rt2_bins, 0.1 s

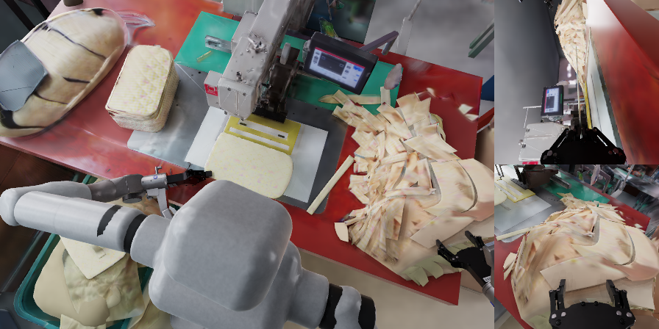R 274 -524 193, 72 37 -59, 57 -80 20, 70. L 265 186 62, 50 -87 0, 1 0 -100, 3. Camera -20 -46 1050, 34 12 -93, 34 -94 0

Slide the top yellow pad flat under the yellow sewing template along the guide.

0 138 151 131 110 110 148 0 128 128 128 128 128 128 255
